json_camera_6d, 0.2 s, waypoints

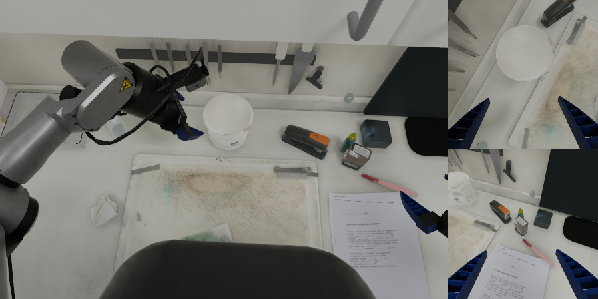R 410 80 692, -27 -43 86, 94 -30 15, 102. L -82 -78 803, 44 16 88, 46 81 -38, 101. Camera 884, 0 -42 -91
{"right": {"position": [0.410, 0.080, 0.692], "rotation": [-0.199, -0.851, -0.486, 0.941, -0.305, 0.148], "gripper": 0.102}, "left": {"position": [-0.082, -0.078, 0.803], "rotation": [0.770, -0.571, -0.285, 0.458, 0.806, -0.376], "gripper": 0.101}}

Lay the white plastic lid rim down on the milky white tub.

{"done": true}
